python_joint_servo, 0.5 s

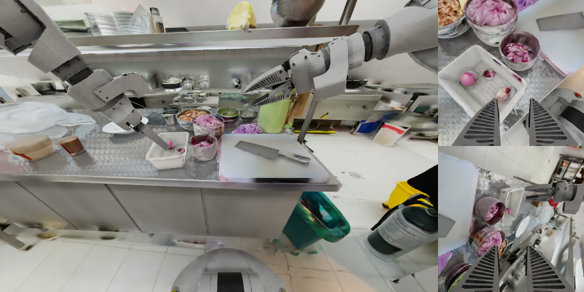R joints 9 -71 -22 -108 10 53 62, 475 -78 1120, 37 81 -45, -29 56 78, 50. L joints -124 74 145 -119 -109 79 -12, 424 239 979, 34 -31 -89, -67 -74 0, 58. Base. Camera 46 25 1209, 84 2 -54, 1 -100 -2
right.servo_j([0.160, -1.233, -0.382, -1.883, 0.180, 0.916, 1.081])
right.gripper.move(0.050)
left.servo_j([-2.170, 1.288, 2.523, -2.084, -1.894, 1.372, -0.207])
left.gripper.move(0.058)
base.move(0.000, 0.000, 0.000)

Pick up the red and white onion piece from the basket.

left.gripper.move(0.057)
base.move(0.022, 0.011, 0.000)
